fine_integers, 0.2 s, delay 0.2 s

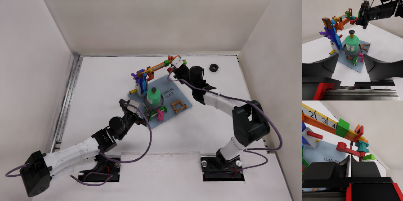R 455 -100 188, 84 48 -27, 55 -71 44, 2. L 233 88 197, 84 -54 -5, -54 -84 -1, 91. Camera -169 41 950, 50 1 -87, -1 -100 -1
45526,-9954,18757,-21765,-11873,-18884,176,23313,8813,19692,19458,-5830,18568,9136

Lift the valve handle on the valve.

46470,-10608,22188,-21115,-11534,-19692,139,23324,8825,19695,19461,-5825,18572,9252
